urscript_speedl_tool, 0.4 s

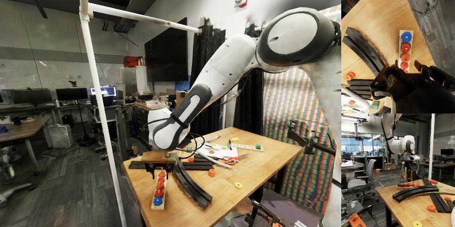R -61 452 538, 0 100 0, -100 0 4, 59. Camera 524, -1 24 97, 100 3 0

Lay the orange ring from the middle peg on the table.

speedl(in_tool([0.003, 0.004, 0.040, 0.00, 0.00, 0.00]), a=5)
rq_move(77)
